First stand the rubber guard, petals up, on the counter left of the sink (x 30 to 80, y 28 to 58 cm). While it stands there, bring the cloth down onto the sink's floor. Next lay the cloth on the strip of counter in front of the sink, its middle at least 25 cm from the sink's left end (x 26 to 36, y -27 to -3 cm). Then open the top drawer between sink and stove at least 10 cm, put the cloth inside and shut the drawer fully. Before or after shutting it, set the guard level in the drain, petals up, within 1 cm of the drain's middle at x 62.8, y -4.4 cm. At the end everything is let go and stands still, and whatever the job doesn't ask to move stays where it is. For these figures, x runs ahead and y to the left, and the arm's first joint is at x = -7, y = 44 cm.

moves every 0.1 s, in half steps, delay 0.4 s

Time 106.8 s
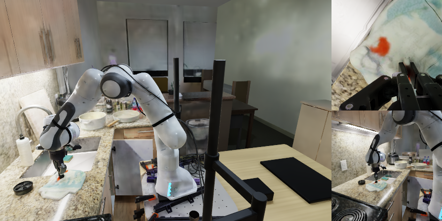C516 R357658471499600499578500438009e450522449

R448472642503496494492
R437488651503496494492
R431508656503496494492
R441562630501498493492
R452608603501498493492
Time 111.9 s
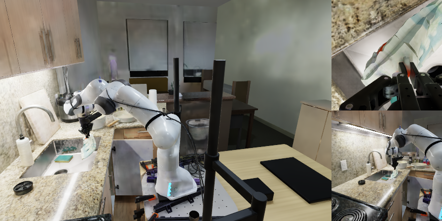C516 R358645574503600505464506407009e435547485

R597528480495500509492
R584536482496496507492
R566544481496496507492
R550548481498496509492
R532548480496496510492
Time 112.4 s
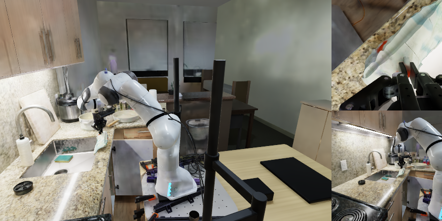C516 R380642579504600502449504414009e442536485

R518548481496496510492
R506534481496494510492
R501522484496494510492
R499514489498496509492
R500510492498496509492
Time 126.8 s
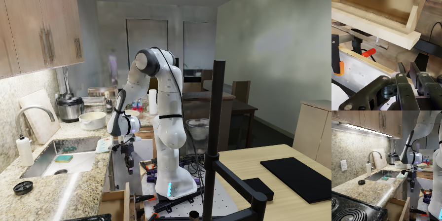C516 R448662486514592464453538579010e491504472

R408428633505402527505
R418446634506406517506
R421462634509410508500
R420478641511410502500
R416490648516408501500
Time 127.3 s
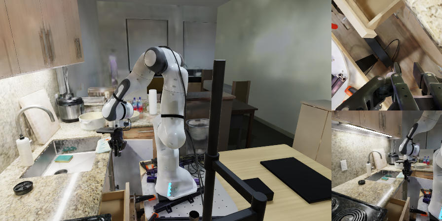C516 R426645507503597475409513539025e498504475

R414498660517404499500
R413504667516402501500
R409506668513400501505
R404508667510398501505
R404508656509402502506
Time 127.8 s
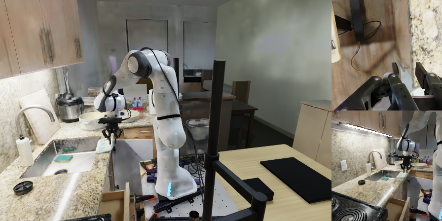C516 R413638532501599485401499486029e481506471

R402508643506408503500e404588572
R414510609501424501500
R424510580499440501500
R441510541494460500500
R451508512493476502500
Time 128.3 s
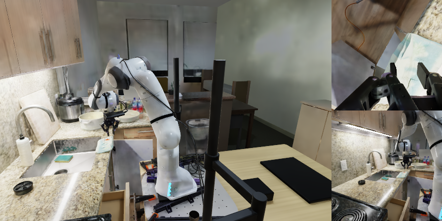C516 R401637565502600500426501433035e459517474

R457508493492484500500
R463508485492488500500
R465508482492490500500
R468508482490492499500
R473508488493494499500
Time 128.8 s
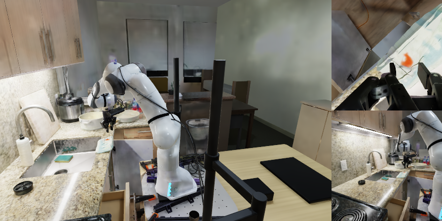C516 R395637580501600504447504416036e452524482

R480504495
R490502499
hold
hold
R503496500
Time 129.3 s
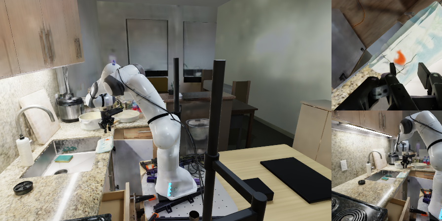C516 R391638578501600501450501413036e451526483

R506496500
R506496500
R504496498
R503496497
R503498497
R501498496
R501498496
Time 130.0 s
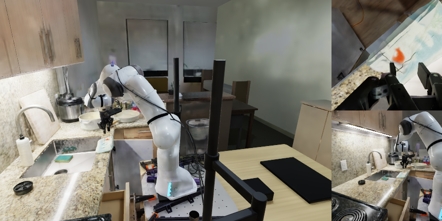C516 R390638578501600500451501413036e449527483

R501498496
R501498496
R501498496
R501498496
R501498496
R501500496
R503500497
R503502497
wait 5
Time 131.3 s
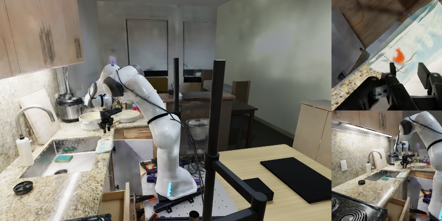C516 R391638578501600500450501413036e450527483

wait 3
R505520483
R511540464
R517564443
R521578427
R516576438
R512568454
R505554477
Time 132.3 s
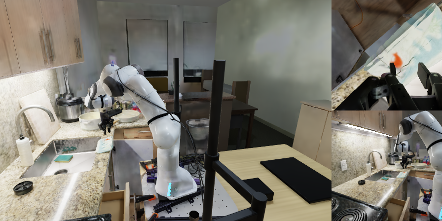C516 R392641575502600500451500413036e449526482

R500548494
R496534504
R495524512
R495518514501498501464
R494516516501498501464
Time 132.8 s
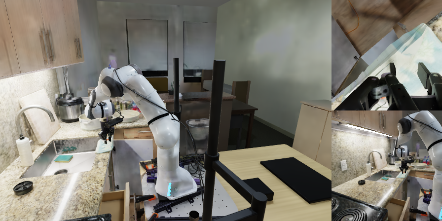C516 R395654564502600500450501413036e448526478

R494514513501498501468
R493510510501498501478
R492506509500498500488
R492502506500498500491
R493502505500500500491
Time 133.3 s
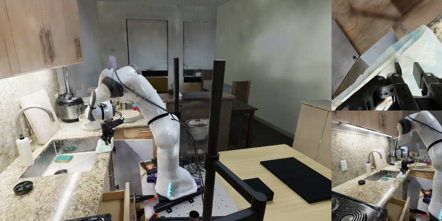C516 R395656564501600500451500413017e448527479

R496502502500500500492
hold
hold
hold
hold
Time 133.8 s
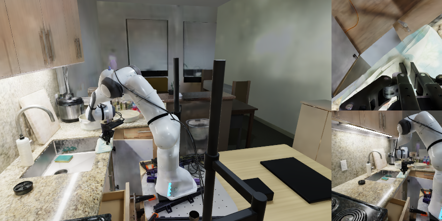C516 R394657566500600500451501413009e447528480

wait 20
R500476497
R497450497
R491422486
R483396477
R465382438
R449380402
R443386369
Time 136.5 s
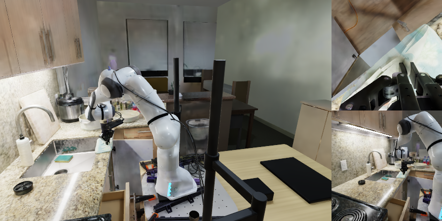C516 R394656565500600499451500413009e448527479

R446394348503506500492
R470408334503506500492
R490418331503506500492
R520434326503506500492
R542446324
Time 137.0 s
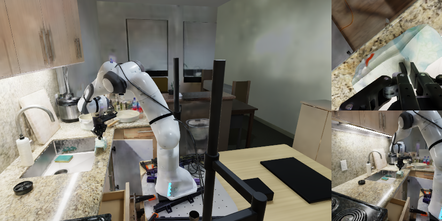C516 R382638549501600499453500412009e455519471

R563458322500506500492
R571466321
R575470320497504503492
R574472318496504504492
R572472317497502506492
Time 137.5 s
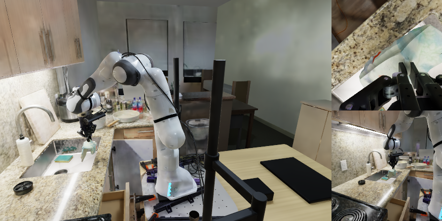C516 R380629521505600502452504412009e468510463

R574474318499502504492
R586476326
R596480336500504503492
R614486352500504500492
R628488365503504497492
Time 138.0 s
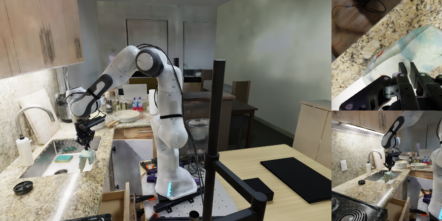C516 R390626488508600502452505413009e488504466

R645494386501504496492
R657498399504504496492
R658500419503504497492
R654502429501504499492
R626500445500504500492
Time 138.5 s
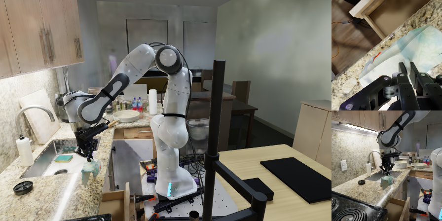C516 R411626455514599502452509413009e506503470

R600498456
R562496470497504503492
R535494483496504504492
R516494488496504504492
R508494491496506504492
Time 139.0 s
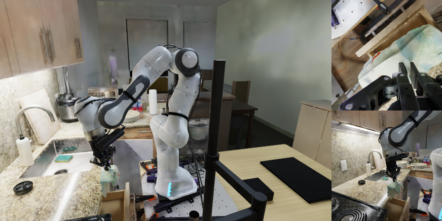C516 R436627443519598506453514413009e521505475

R505496491497506503492
R505496491497506503492
R504496493
R504496493
R503498494
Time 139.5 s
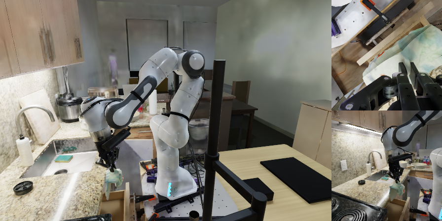C516 R439627442519598505453513413009e526507478

hold
hold
hold
hold
hold
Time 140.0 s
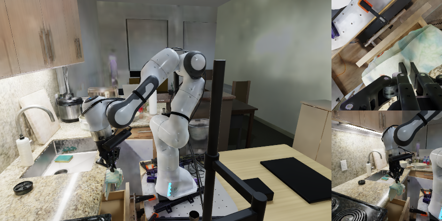C516 R440626440518598504451512414009e527508479

hold
hold
hold
hold
hold
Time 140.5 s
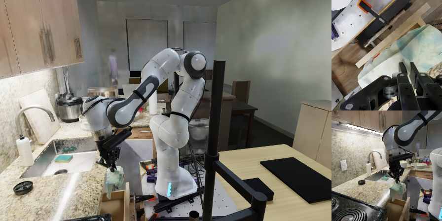C516 R440626440518598503451511414009e528508479

hold
hold
hold
hold
hold
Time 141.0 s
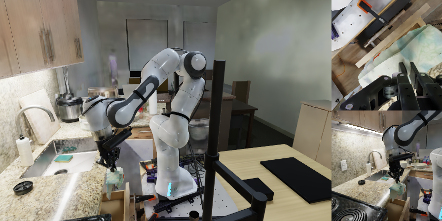C516 R440626440518598503451511414009e528508479

hold
R496498502
R496498502
R496498502
R496498502
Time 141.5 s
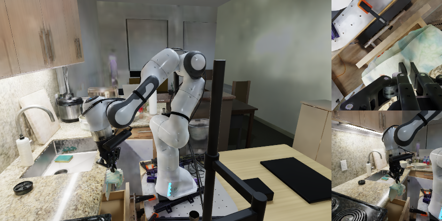C516 R440627440518598503451512414009e528508479

R496498502
hold
hold
hold
hold
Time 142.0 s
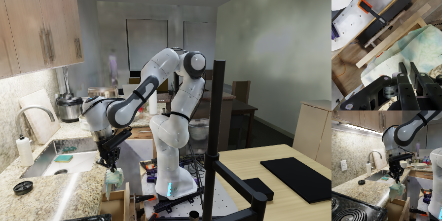C516 R440627440518598503451512414009e527508479

hold
hold
hold
hold
hold
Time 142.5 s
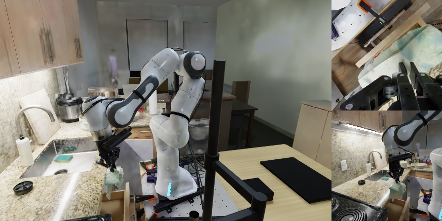C516 R440626440518598503451512414009e527508479

hold
hold
hold
hold
hold
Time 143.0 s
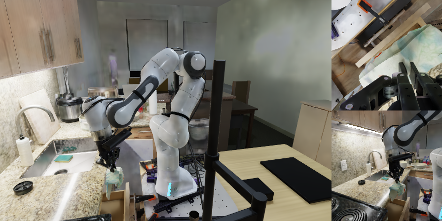C516 R440627440518598503451512414009e527508479

hold
hold
hold
hold
hold
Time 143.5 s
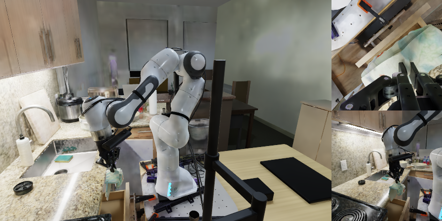C516 R440627440518598503451512414009e527508479

hold
hold
hold
hold
hold
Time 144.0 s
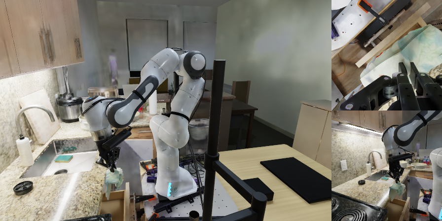C516 R440627441518598503451512414009e527508479

hold
hold
hold
hold
hold
